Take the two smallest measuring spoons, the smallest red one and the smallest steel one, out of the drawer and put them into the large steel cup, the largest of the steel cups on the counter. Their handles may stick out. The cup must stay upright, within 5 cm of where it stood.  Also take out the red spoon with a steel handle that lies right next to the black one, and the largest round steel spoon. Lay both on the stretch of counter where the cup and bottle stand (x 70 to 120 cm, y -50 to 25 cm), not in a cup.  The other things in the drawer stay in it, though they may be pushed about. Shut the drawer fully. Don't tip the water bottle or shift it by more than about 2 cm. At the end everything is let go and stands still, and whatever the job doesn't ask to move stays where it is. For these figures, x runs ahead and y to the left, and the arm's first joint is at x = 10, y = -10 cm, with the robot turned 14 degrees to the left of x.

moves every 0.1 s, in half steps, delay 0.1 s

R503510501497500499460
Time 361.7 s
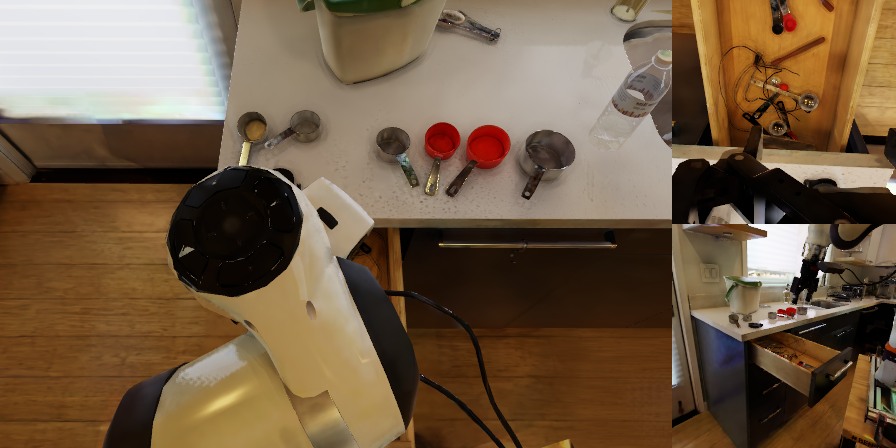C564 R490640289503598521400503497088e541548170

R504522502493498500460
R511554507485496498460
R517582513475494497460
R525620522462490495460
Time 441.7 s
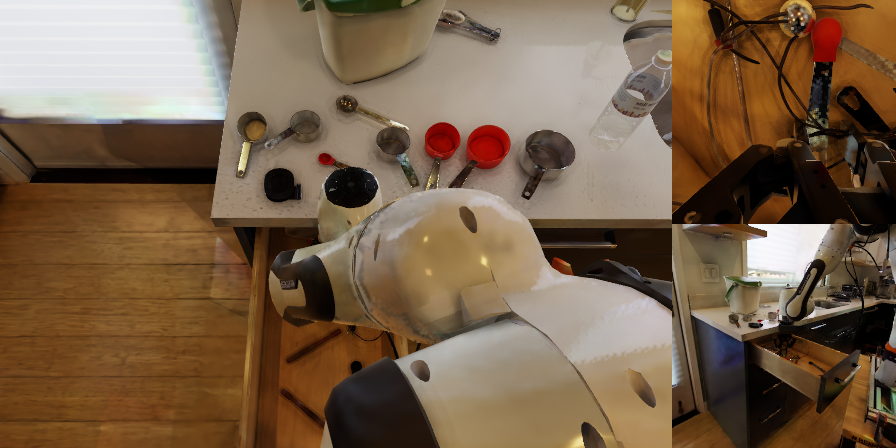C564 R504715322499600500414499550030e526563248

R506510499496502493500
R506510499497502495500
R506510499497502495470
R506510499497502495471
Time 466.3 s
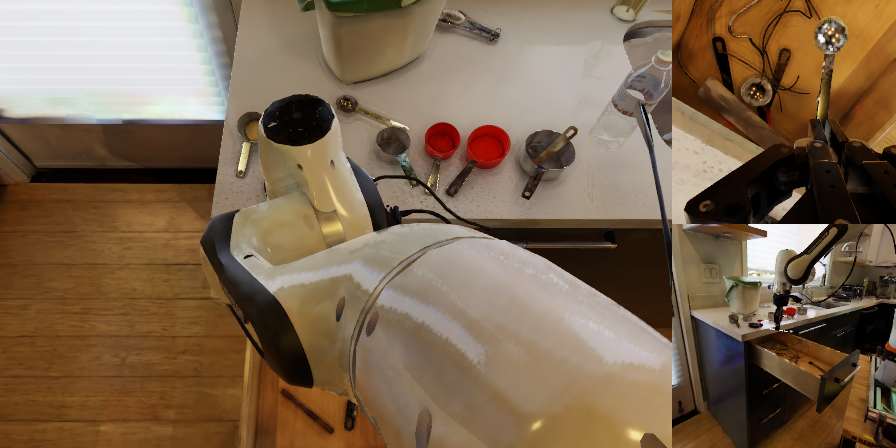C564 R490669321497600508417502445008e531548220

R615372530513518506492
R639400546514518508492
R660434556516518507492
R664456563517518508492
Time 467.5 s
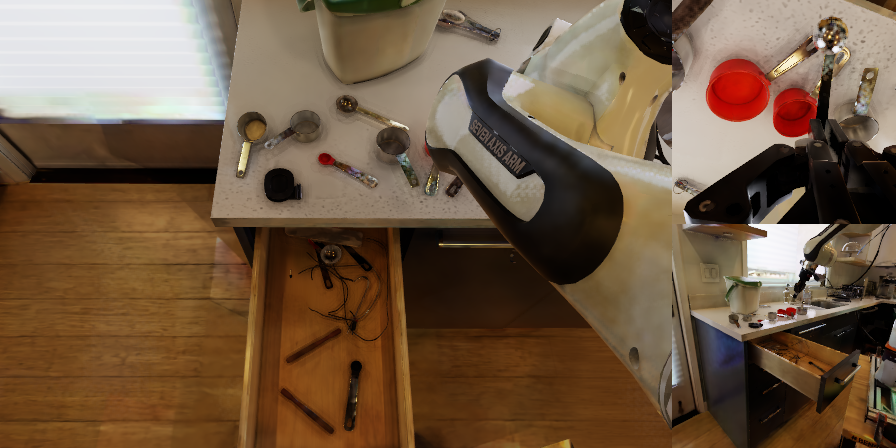C564 R558642353491591541404503473008e543547217

R658482600520516506492
R655484602519516507492
R635508593518514506492
R618532584515512505492
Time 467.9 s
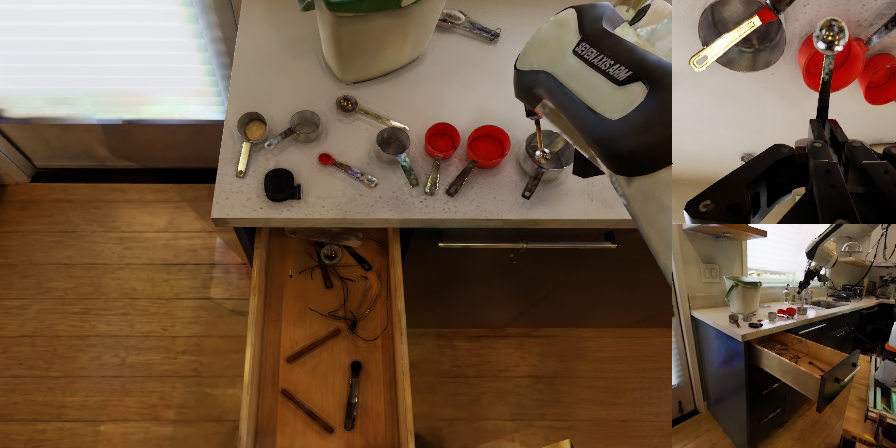C564 R582639365491585551402501482008e546550228

R581554563508508502492
R553566547506504501492
R526554534
R509538525
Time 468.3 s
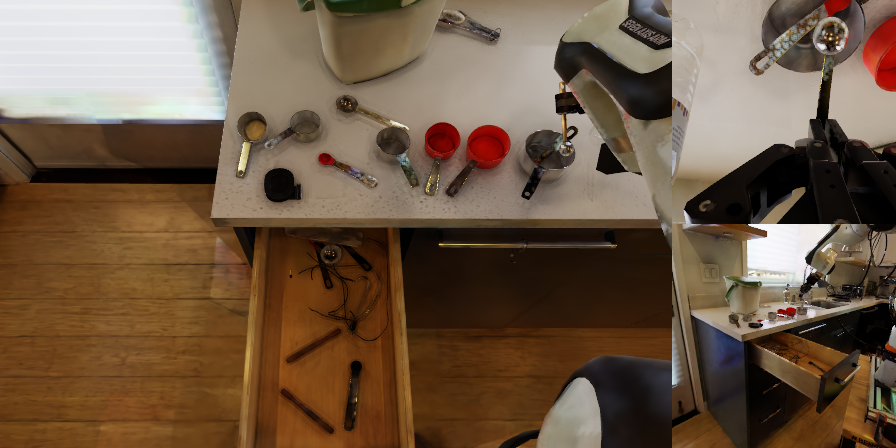C564 R593649372492584554401499485008e548555238

R503516517
R501500513
R501492509
R503490508
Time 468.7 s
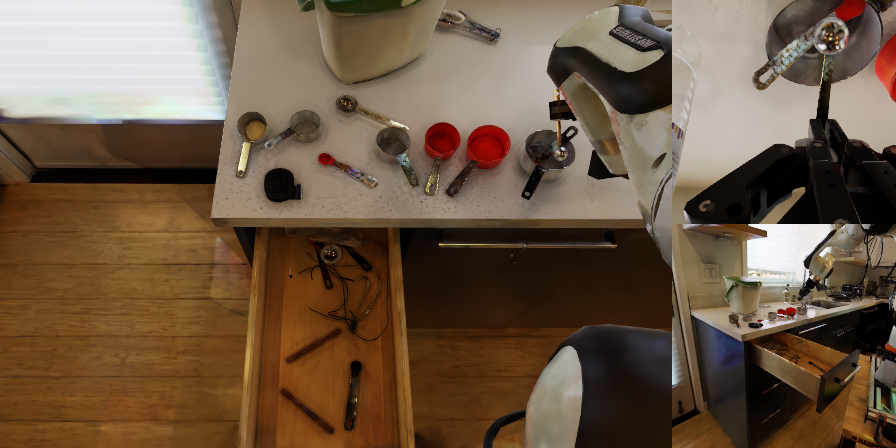C564 R593652373492583554401500485008e549557241

R501490506
R501492506
R500494504
R501496502
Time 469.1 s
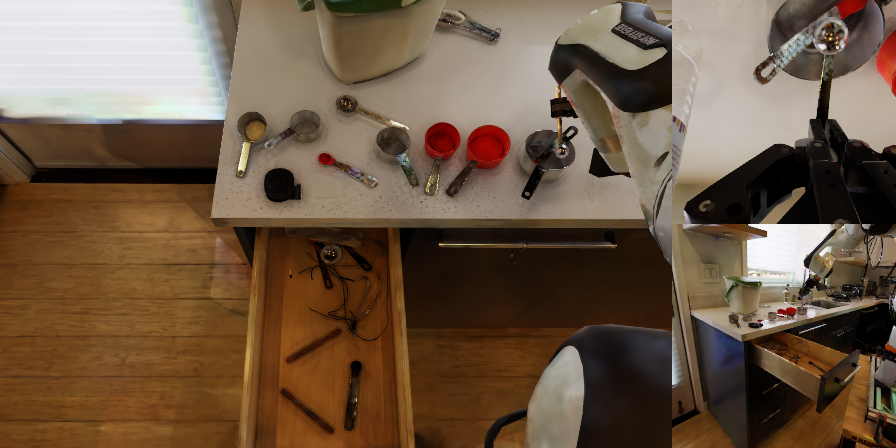C564 R593651374491583555401500485008e549557241

hold
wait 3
R498508501
R497516499
R496534500
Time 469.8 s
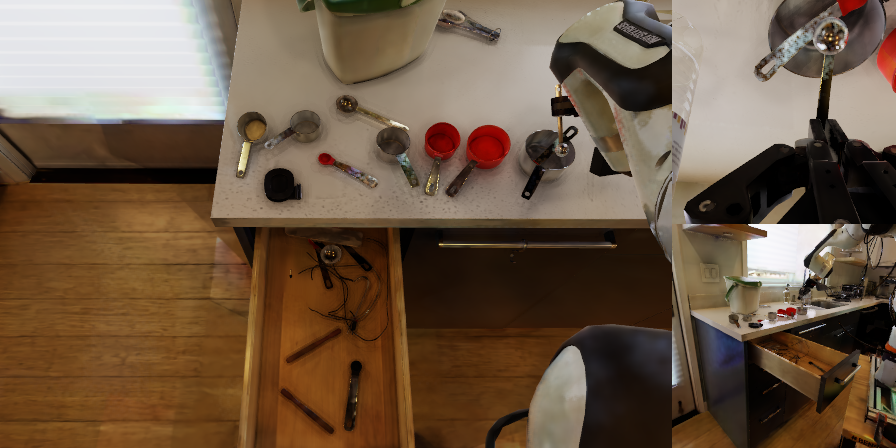C564 R593651374491583556401500485008e549557241

R497550499
R499560498
R500562496
R501550494
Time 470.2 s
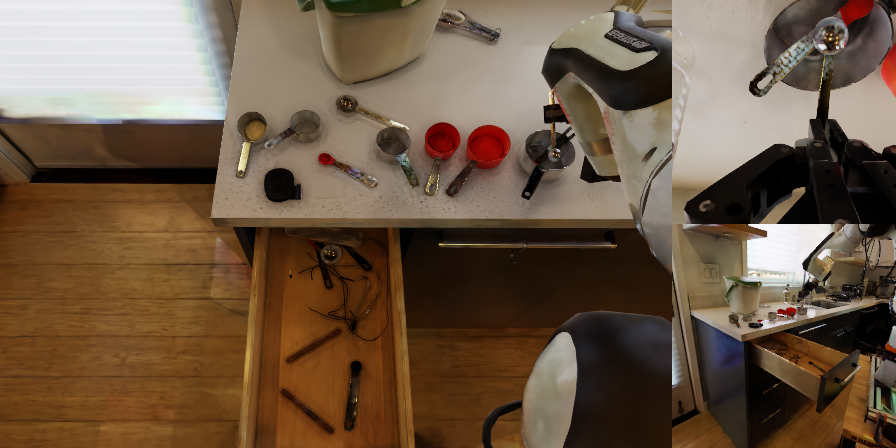C564 R592658375491583556401499485008e550559244

R500536493
R500520493
R499508494
R499502494501500497514
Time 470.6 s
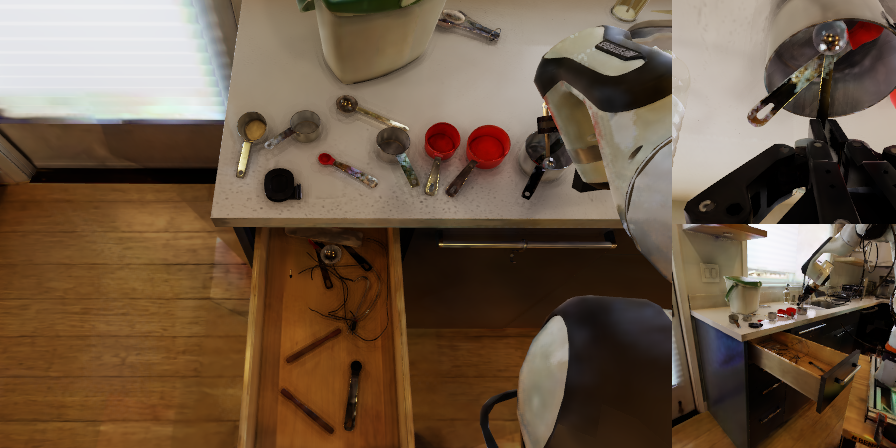C564 R593662375491583555401499485008e550561246

R499502494501500497511
R499502494499500498511
R497504492
R497504492
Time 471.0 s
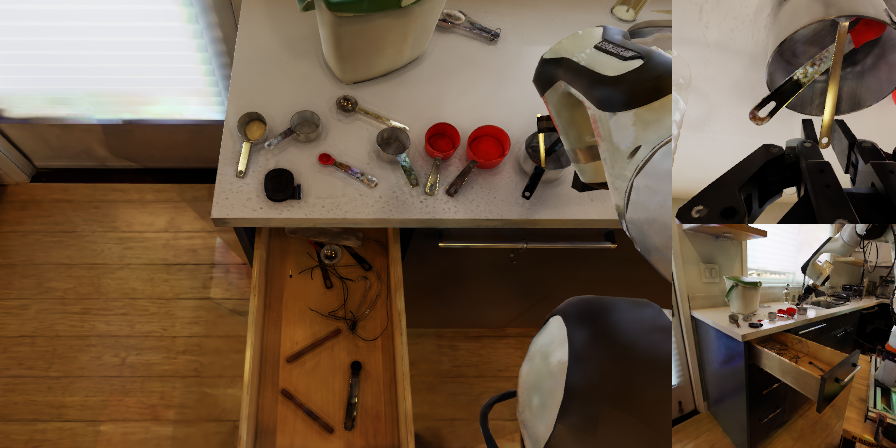C564 R593662375492583556401500485019e550561246

R497504492
R497502492
R499500494
R498498497
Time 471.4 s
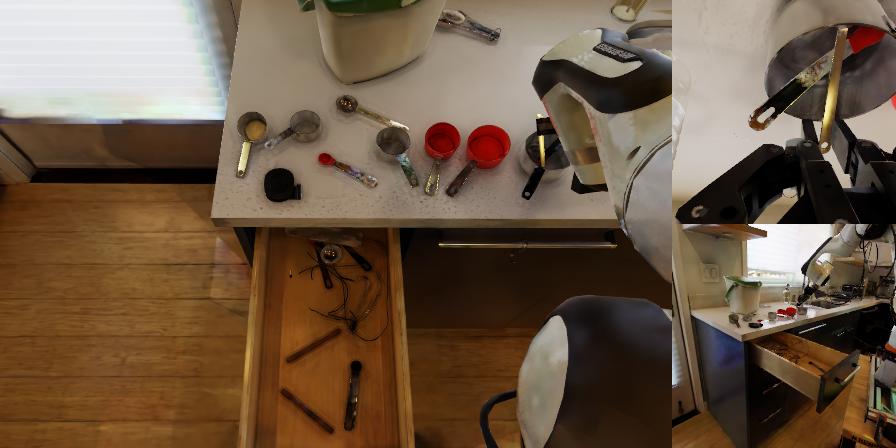C564 R593663374492583555401500485019e550560246

R498496497
R498496497
R498496497
R498496497
R500496496
R501496497
R502498496
hold
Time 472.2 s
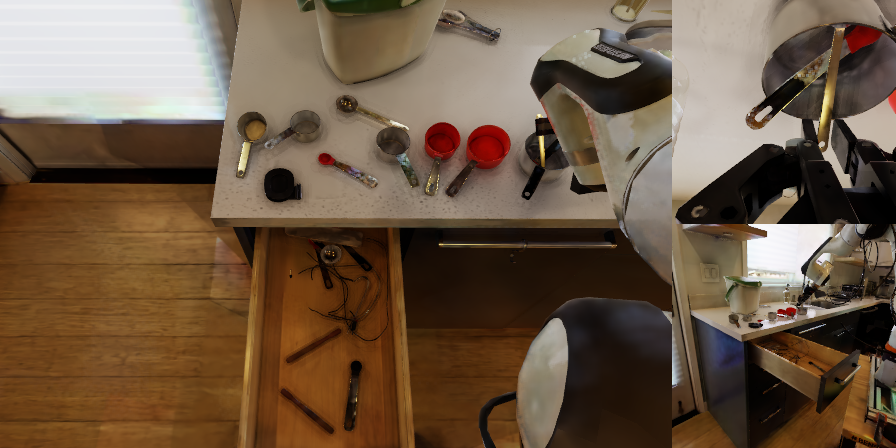C564 R592662374492583555401501485019e550560245

hold
hold
hold
hold
hold
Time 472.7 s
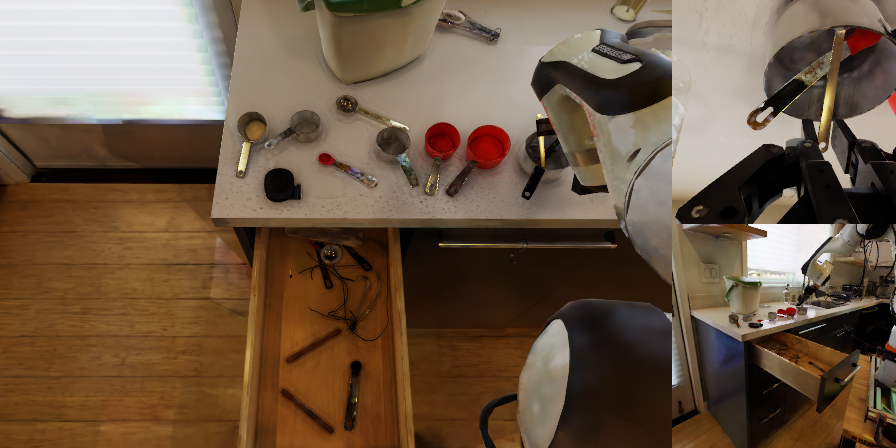C564 R593662374492583555401501485019e550560245

hold
hold
R500490496
R501480490
R501452471
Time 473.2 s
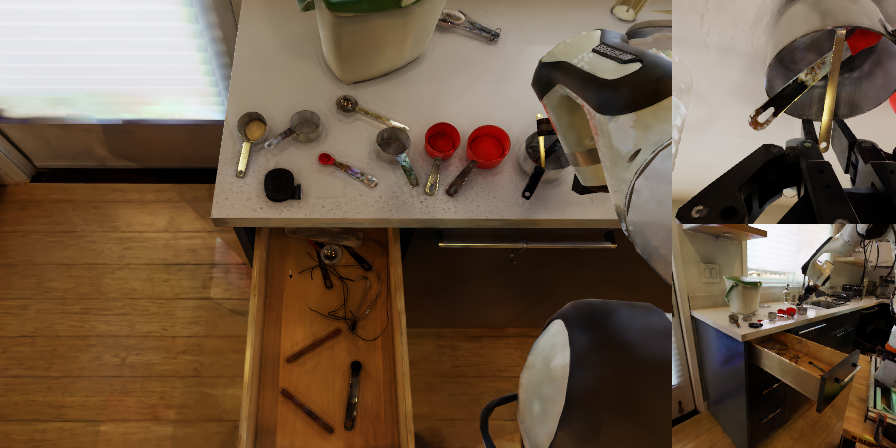C564 R593662374493583555401501485019e550559244

R502428454
R472426414494502501500
R443432378488502500500
R402462346482504497481
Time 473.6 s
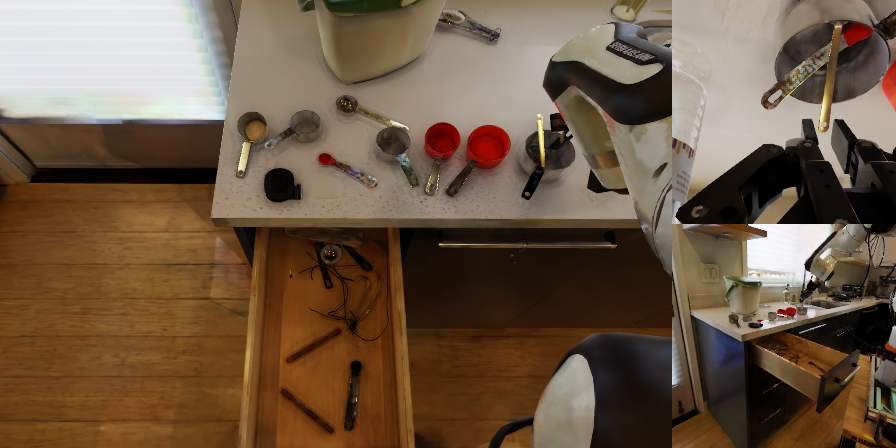C564 R593652366496584554401503487019e548554235

R374486324477506498481
R363502314476508496483
R364508311477510493493
R369508311479510492500
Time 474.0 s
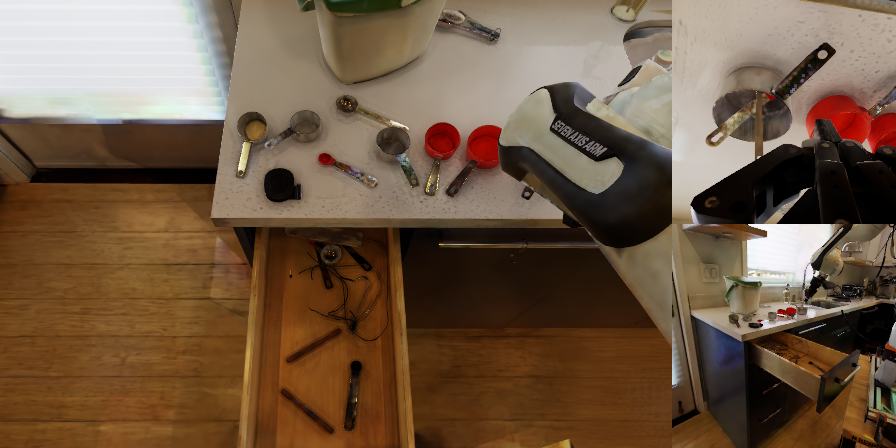C564 R575652342500591541401504490000e544546214

R371506314479510492500
R375506314476512491500
R383502316475512490500
R389502317474512488500
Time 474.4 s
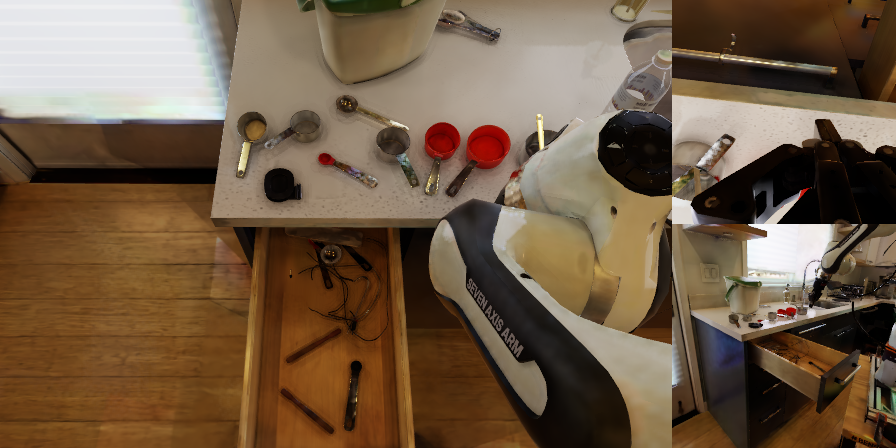C564 R554654316505596528400507494000e540545191

R393500319474512488500
R395500323475512487500
R391500325475512487500
R388502327475512487500
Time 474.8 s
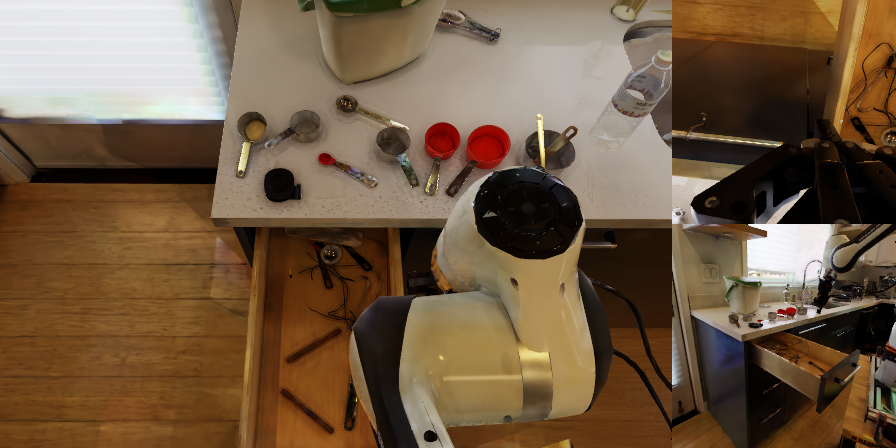C564 R536656290512598513401513497000e537549170

R382502329475512490500
R376504330476512491500
R374504331474512492500
R372506332474512492500
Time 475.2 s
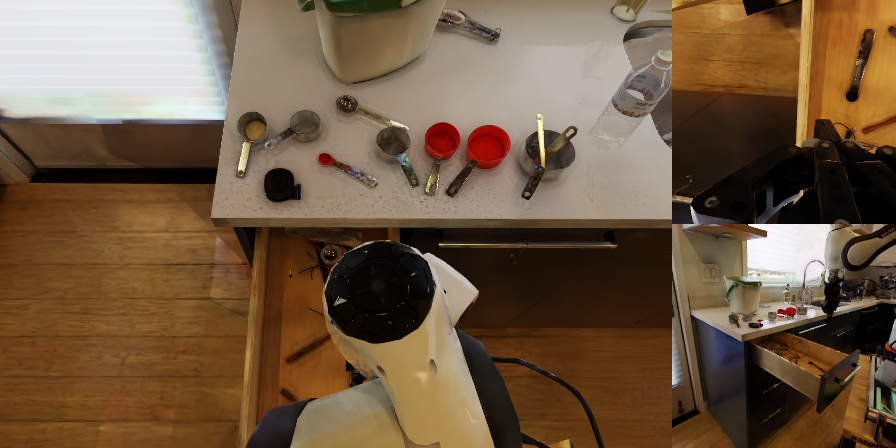C564 R518658264520598499402520501000e539555156

R371506333472512494500
R372514335472512494500
R370520336471510495500
R377542348471510495500
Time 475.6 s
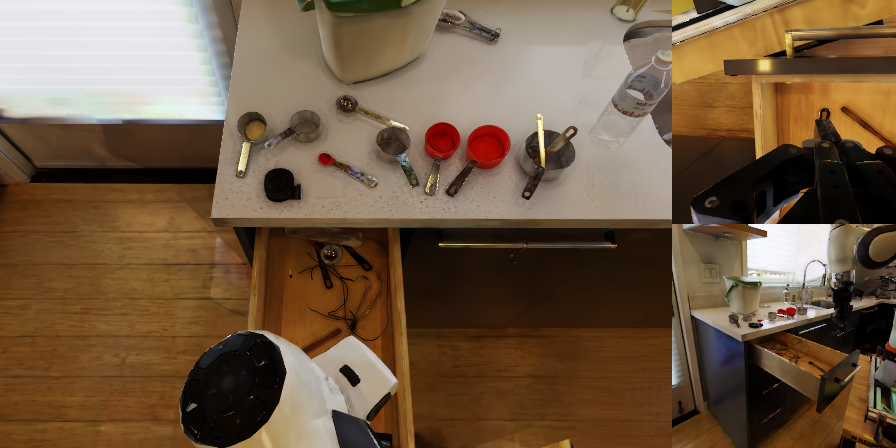C564 R502661239524596487403525505000e545558151

R382564359472508496500
R403596381474506495500
R417622401475506497500
R439636427478506499500
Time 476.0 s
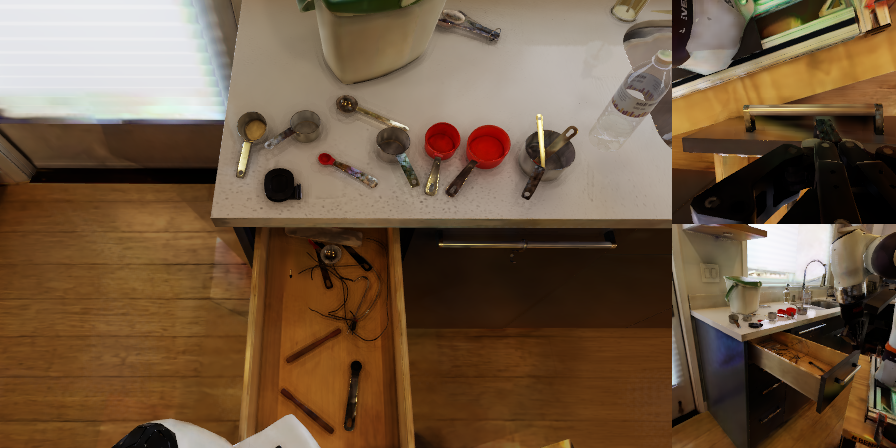C564 R490672222527594480404529506000e544555157

R453642442479504501500
R465626456480504503500
R469610465482504504500
R469580470484506505500
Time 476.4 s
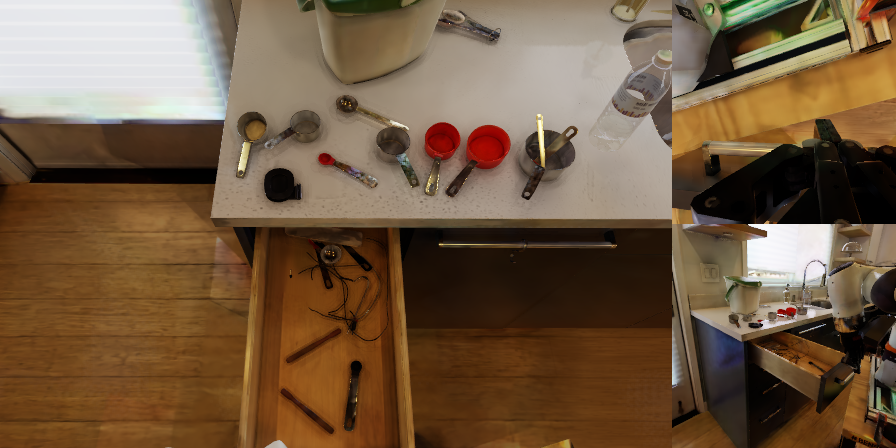C564 R488691218529593477405530505000e535549171

R468558475486506504500
R470534478489504505500
R472518485490502504500
R472508489493500504500
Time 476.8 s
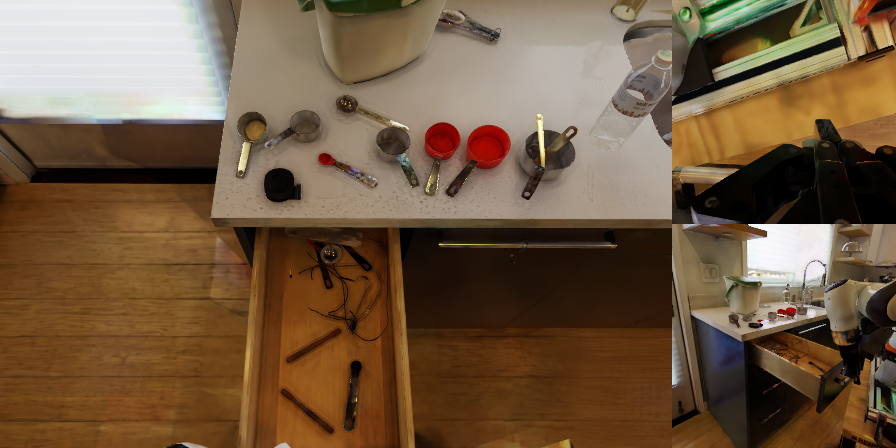C564 R488698216528592473405530505000e529546181

R473504491495500503500
R472504494
R472502494
R474502492495502503500
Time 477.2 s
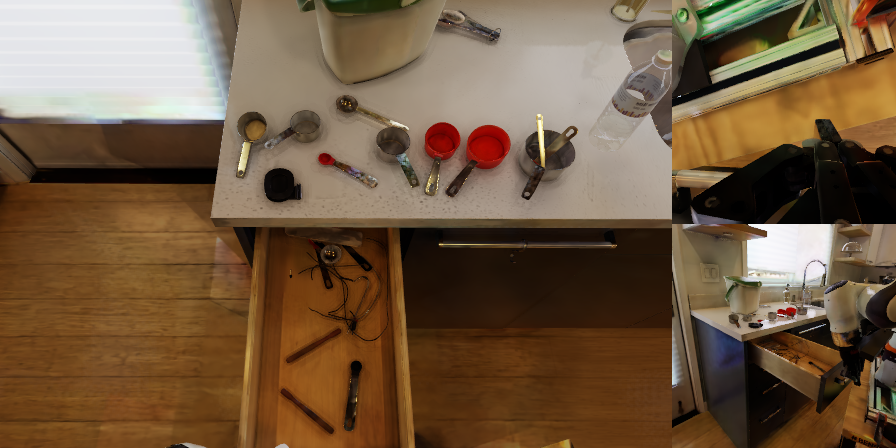C564 R487698215527592473405530505000e528546183

R480502494495502503500
R487502494
R495502496
hold
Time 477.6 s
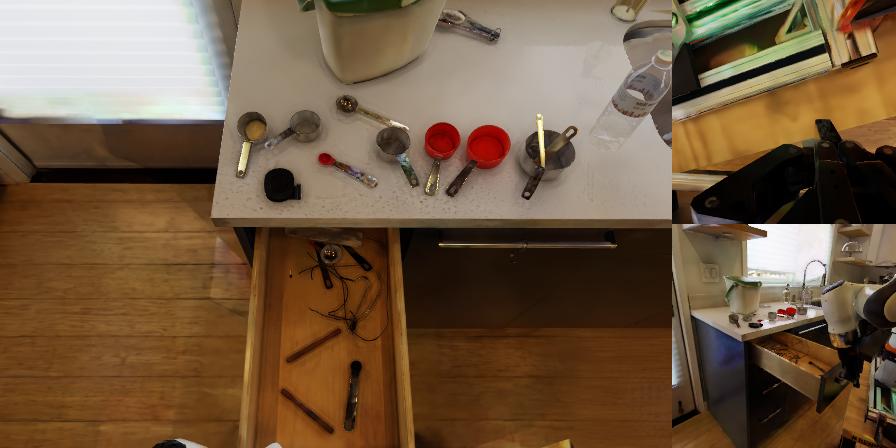C564 R484698215526592470404529505000e527546185

hold
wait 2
R501498509
R501498516
R502498529
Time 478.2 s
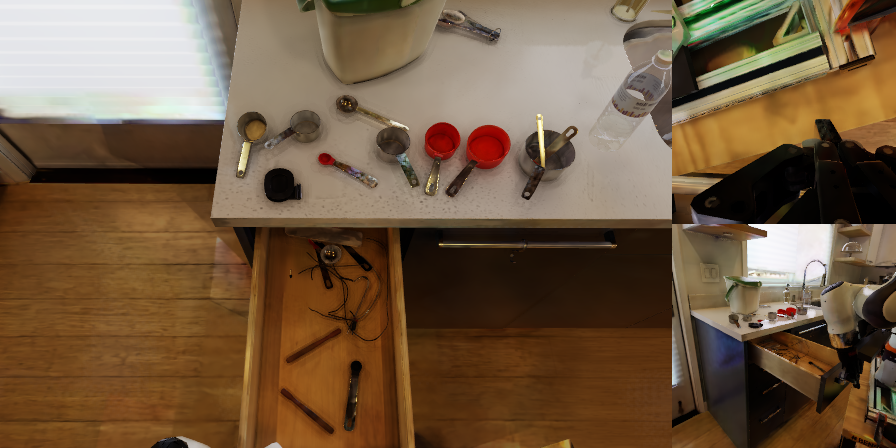C564 R484699215526592470404529506000e526546186

R502498541
R504498552
R504500559502496499500
R504500578503496501500
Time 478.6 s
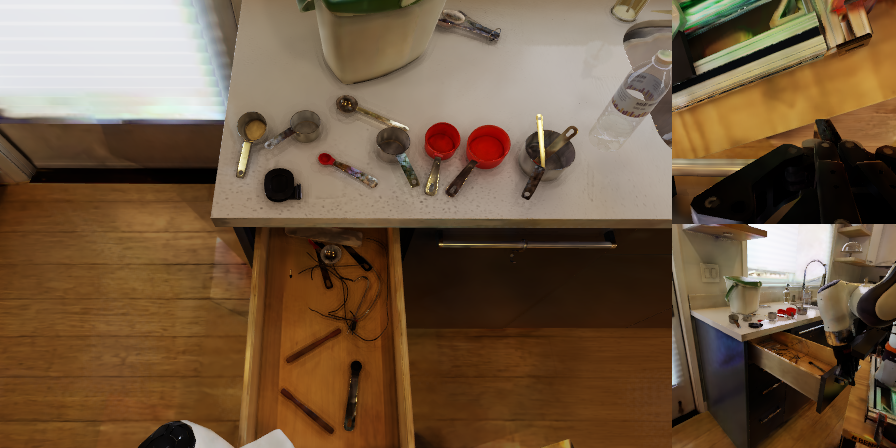C564 R484698221525592471404528507000e525546189

R502502598507496500500
R502502633511496503500
R502502654514498503500
R501502669514500503500
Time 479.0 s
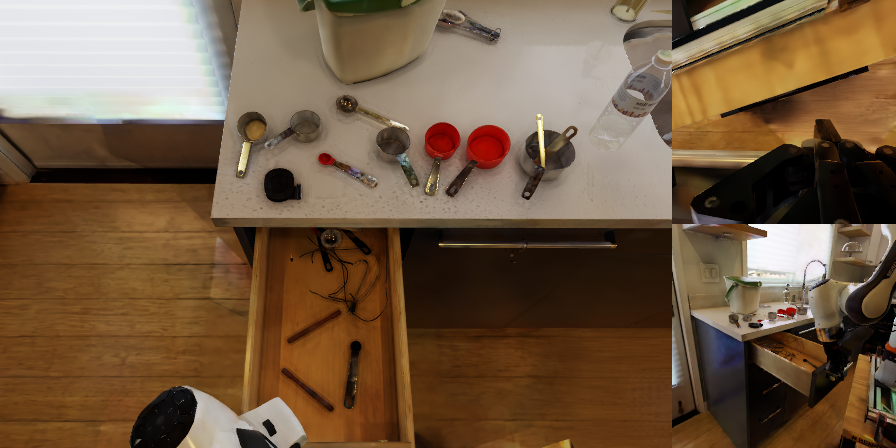C564 R484698234526594476404528506000e524546197

R500504674515502502500
R500504674515502502500
R499506673514502503500
R499506673514502503500
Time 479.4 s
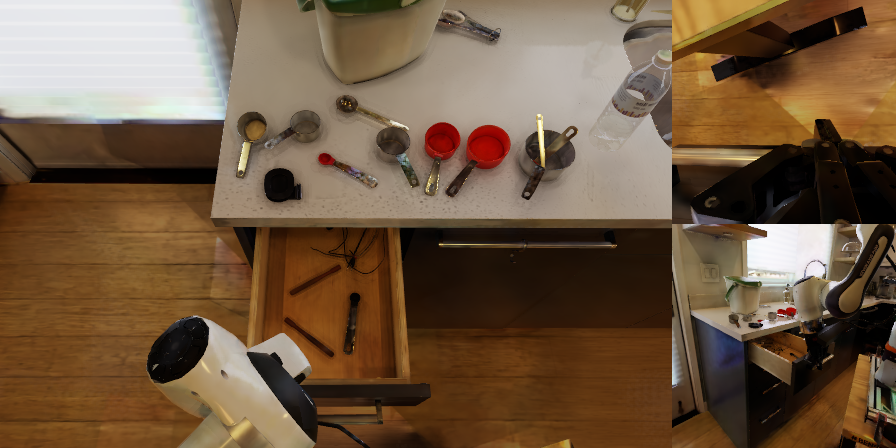C564 R484698258524596484404526509000e525547212

R499506673515502502500
R498506675515500502500
R499506677515500502500
R499506680517500501500
